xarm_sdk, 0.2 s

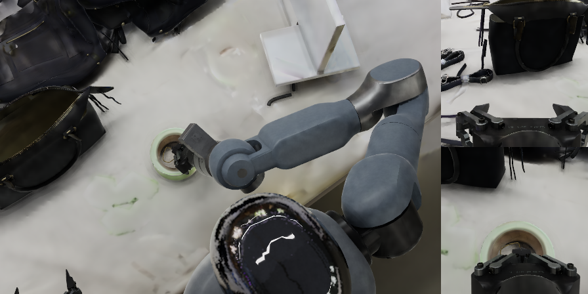R 391 -51 36, 53 18 -83, 31 -95 0, 1. L 301 331 112, 79 -22 -57, -26 -96 1, 103. Camera 5 94 1455, 22 -16 -96, -58 -81 0
right.set_servo_cartesian([391.5, -51.4, 35.8, -179.7, -34.0, 18.0])
right.set_gripper_position(7)
left.set_servo_cartesian([301.1, 331.2, 111.8, 178.6, -55.3, -14.1])
left.set_gripper_position(850)

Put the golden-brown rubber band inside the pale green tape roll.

right.set_servo_cartesian([393.3, -52.3, 30.4, -180.2, -34.1, 18.3])
right.set_gripper_position(0)
